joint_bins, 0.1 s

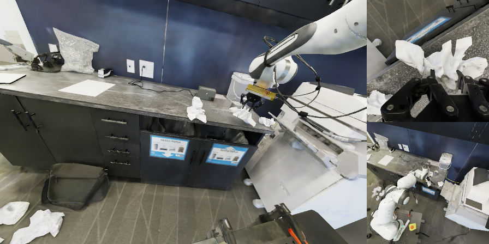R joints -17 40 -3 -84 2 134 24, 714 -241 106, 13 -4 -99, 68 73 6, 38. Camera 122 343 380, 81 -26 -53, -19 -97 18

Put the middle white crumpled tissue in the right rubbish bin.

128 128 128 128 128 128 128 0
